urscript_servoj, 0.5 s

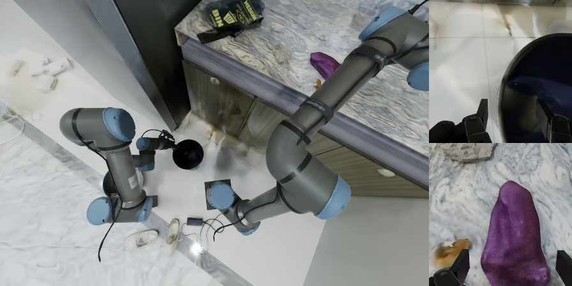R joints -141 -115 -41 -102 123 -87, 436 -805 962, 53 20 -82, 57 -80 17, 88. L joints -96 -136 -142 24 64 32, 383 -13 324, 20 -46 -87, -69 -69 21, 53. Camera 26 -224 1426, 29 -6 -95, -12 -99 3
servoj([-2.4625, -2.0128, -0.7168, -1.7725, 2.1402, -1.5197]) # right
rq_move(0) # right
servoj([-1.6687, -2.3735, -2.4834, 0.4247, 1.1155, 0.5561]) # left
rq_move(101) # left

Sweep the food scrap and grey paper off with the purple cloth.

servoj([-2.4275, -2.0481, -0.6994, -1.7679, 2.1314, -1.4469]) # right
servoj([-1.6847, -2.4852, -2.4223, 0.4843, 1.1210, 0.5364]) # left
rq_move(102) # left
